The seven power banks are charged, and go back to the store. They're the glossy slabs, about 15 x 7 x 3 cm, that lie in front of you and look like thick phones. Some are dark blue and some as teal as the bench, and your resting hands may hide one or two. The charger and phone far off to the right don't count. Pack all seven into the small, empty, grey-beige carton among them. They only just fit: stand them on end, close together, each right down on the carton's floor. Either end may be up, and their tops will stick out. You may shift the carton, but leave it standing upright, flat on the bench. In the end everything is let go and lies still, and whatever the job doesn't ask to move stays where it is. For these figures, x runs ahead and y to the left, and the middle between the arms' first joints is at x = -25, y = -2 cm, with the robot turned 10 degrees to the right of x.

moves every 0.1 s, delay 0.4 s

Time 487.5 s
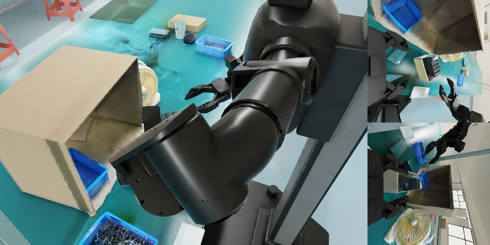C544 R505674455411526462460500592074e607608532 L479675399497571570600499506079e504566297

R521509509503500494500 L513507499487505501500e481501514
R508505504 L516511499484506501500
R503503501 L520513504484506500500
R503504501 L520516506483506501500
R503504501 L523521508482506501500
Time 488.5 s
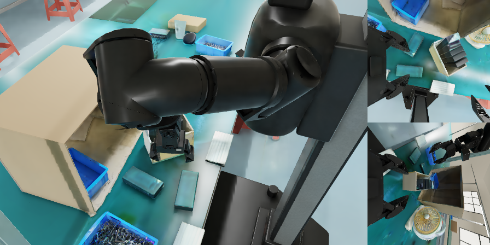C544 R522679462417542464460500592074e614594535 L493686396501597523600500493079e480559329

L512519508488503501500
L513518511489503501500
L508516508492503502500e502525531
L504515505494502501500e500527516
L506513504496501500500
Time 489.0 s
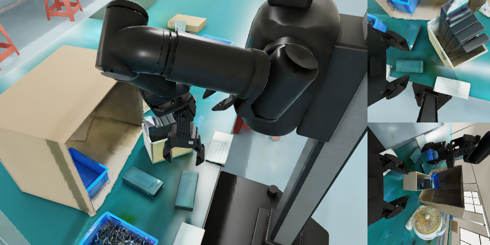C544 R522679462417542464460500592074e614594535 L502696400500600498599500487079e472564363

L503510504497501501500
L503508502497501500500
L501506502497500500500e499520498
L502505501e498523493
L505506503499499499500
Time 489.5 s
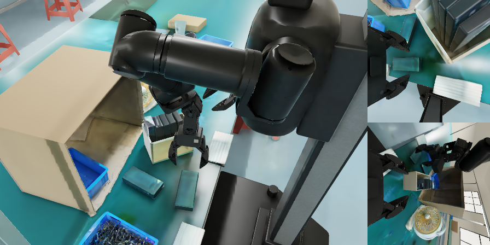C544 R522679462417542464460500592074e614594535 L505704403497599485599500483079e473574379

L503506502498501500500
L501505502
L501503501e500514496
Le499512493
L502501501
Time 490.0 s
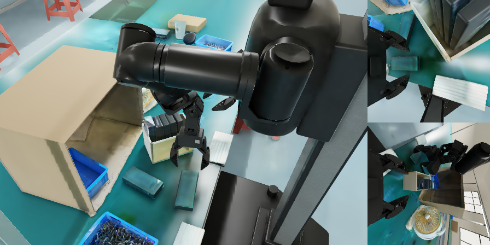C544 R522679462417542464460500592074e614594535 L506707403497598481598500482079e473581380

hold
hold
hold
hold
L500509500499499500500
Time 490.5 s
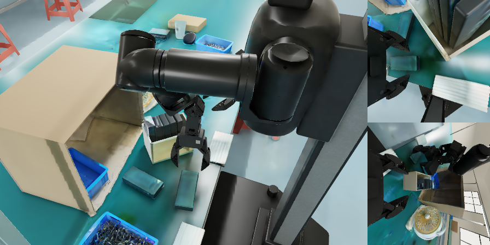C544 R522679462417542464460500592074e614594535 L506708403496598480598500482079e473585380

L500518500
L501521499
L502519498e502526492
L501516499e502525489
L504513500
L502508501
L501506500
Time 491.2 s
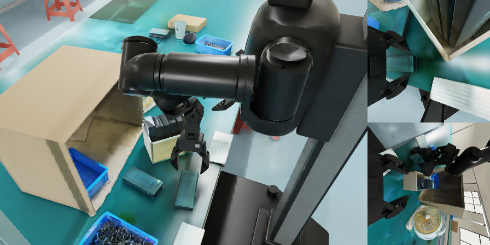C544 R522679462417542464460500592074e614594535 L505714403496598479598500482079e474589381

L501504501e501512493
L501503500e501513491
L502502501501499499464
L501500501501499500464
L501500500500499500472
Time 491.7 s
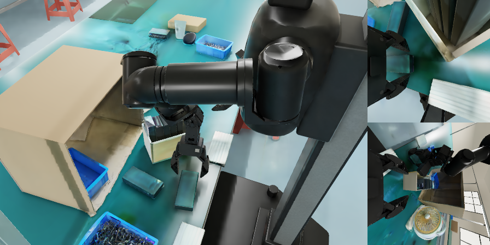C544 R522679462417542464460500592074e614594535 L506719403496598479598500482079e475596379

L501500500500500500480
L501500500500500500480
L501500500500500500480
L501493500506500499490
L500486501511499498490
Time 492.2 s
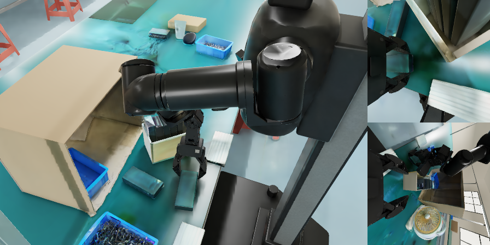C544 R522679462417542464460500592074e614594535 L506719403496598480599500483064e475599375

L498480501516497497490
L496477502518497497490
L495475501519495498490
L495475502519494498490
L496477500518494498490
L496478500518495498490
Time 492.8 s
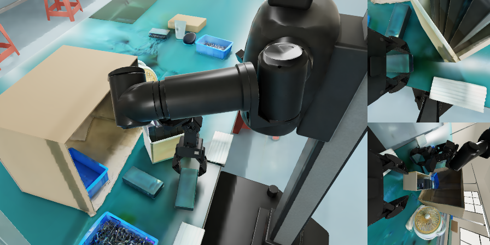C544 R522679462417542464460500592074e614594535 L506714404500600497599500484064e473595360

L497479500519495498490
L497480499519494499490
L499482497518493499490
L500483496518493499490
L499484495518493500490
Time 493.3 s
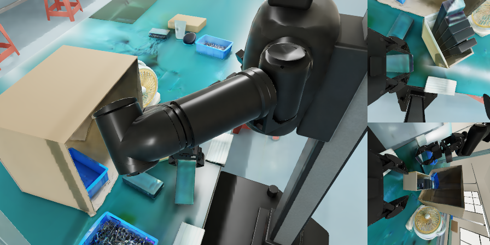C544 R522679462417542464460500592074e614594535 L503703406502595531600500492064e479589327

L500486493517493499490
L502488492517492499490
L499490491517491501490
L501490490517491501490
L502487490517492501490
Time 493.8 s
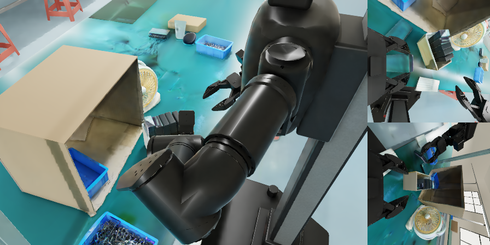C544 R522679462417542464460500592074e614594535 L502693406498578562600501502064e500588300

L494476503515492501490
L484465516514492502490
L477456530514494503490
L476456534513495503490
L475452535512495504490
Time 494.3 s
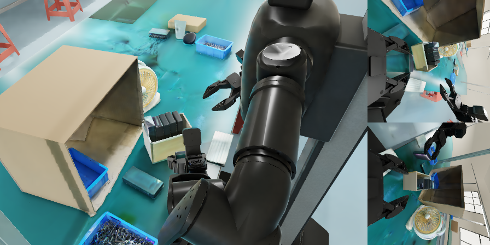C544 R522679462417542464460500592074e614594535 L501685404487555583599500516064e516588291

L477450533512494504490
L478447531512494504490
L480446530510495504490
L478450532508495504490
L476455535506495503490
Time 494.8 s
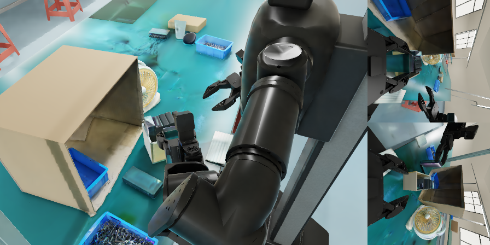C544 R522679462417542464460500592074e614594535 L489665417474535590596500528064e511588293

L487472523504498502490
L498485510503501502490
L500496502
L499497501
L499497501
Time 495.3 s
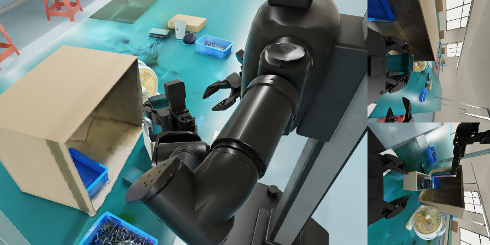C544 R522679462417542464460500592074e614594535 L478644432463523590592500538064e503588298

L499497501
L500498501
hold
hold
hold
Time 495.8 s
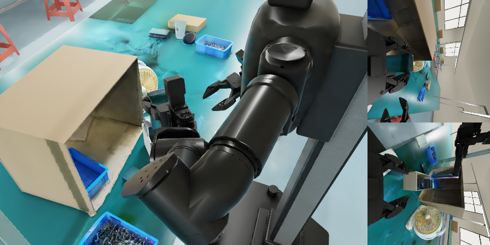C544 R522679462417542464460500592074e614594535 L478642433463521591593500538064e501588299

L498503499
L495506498
L497512499
L499515500
L502518500
L501518500
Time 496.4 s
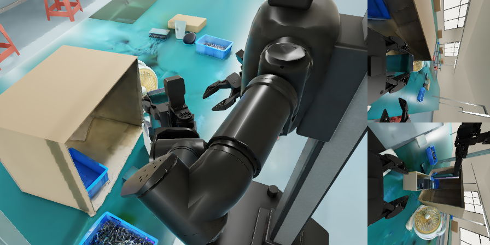C544 R522679462417542464460500592074e614594535 L477642433463520591593500538064e500588300

L502517500
L501517499
L501517499
L501518499
L502517500
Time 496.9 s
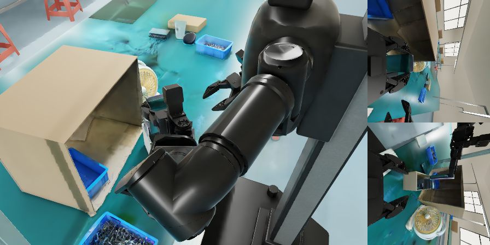C544 R522679462417542464460500592074e614594535 L476649433463520591593500538064e497590303

L502517500
L501524499
L500531499
L500535499
L501534500
